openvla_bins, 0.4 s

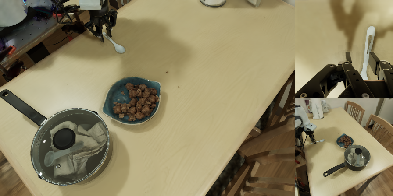R -171 -252 772, 0 52 85, 71 -60 37, 35. Camera 599, 1 -46 -89

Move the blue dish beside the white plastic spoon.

140 162 101 101 71 73 100
